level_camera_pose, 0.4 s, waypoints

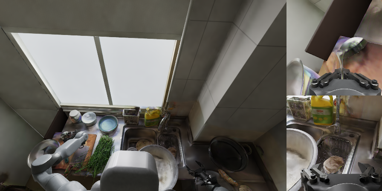R 406 1132 344, -28 59 76, 94 -2 35, 89. L -700 1253 570, -82 55 18, 56 70 44, 7. Camera 1542, 2 73 68, 100 -3 0
R601783336472559576594498535089 L325813393418555518556570544007

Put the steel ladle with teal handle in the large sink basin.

L328805396419555519557569544000
